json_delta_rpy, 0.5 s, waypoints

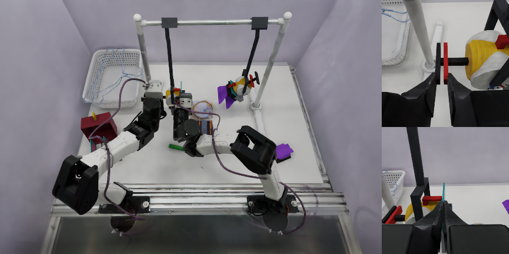R 378 70 251, 97 1 24, 1 -100 -2, 2. L 382 174 198, 96 1 -27, 1 -100 -1, 17. Camera -177 35 956, 50 0 -87, 0 -100 0

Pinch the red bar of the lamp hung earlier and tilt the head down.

{"right": {"position": {"x": -3.3, "y": -1.5, "z": -20.2}, "rotation": {"roll": -0.3, "pitch": 0.0, "yaw": -0.1}, "grip": 0.00}, "left": {"position": {"x": 0.3, "y": -0.7, "z": -0.8}, "rotation": {"roll": 0.0, "pitch": 0.1, "yaw": -0.4}, "grip": 0.00}}
